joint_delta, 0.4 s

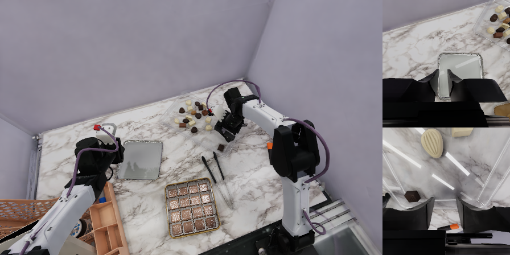R joints -2 131 103 -52 -8 -41, 458 -322 17, 19 14 -97, 63 -77 1, 61. L joints -14 113 72 9 6 4, 516 169 97, 80 -29 -53, -35 -94 0, 26. Camera 125 -10 756, 50 -17 -85, -34 -94 -1

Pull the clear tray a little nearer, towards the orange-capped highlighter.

R462451413518498461499 L500500500500500500501
